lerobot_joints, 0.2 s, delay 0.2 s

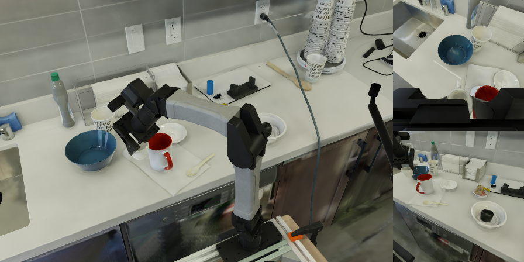R joints 31 95 91 -49 -1 0, 342 213 153, 50 33 -80, 53 -85 -2, 60. Camera -475 401 921, 68 -33 -65, -44 -90 -1
{"j1.pos": 31.4, "j2.pos": 94.6, "j3.pos": 90.6, "j4.pos": -48.8, "j5.pos": -1.3, "j6.pos": -0.2, "grip.pos": 81}

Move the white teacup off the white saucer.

{"j1.pos": 35.4, "j2.pos": 98.5, "j3.pos": 86.4, "j4.pos": -35.9, "j5.pos": -0.2, "j6.pos": -0.2, "grip.pos": 72}
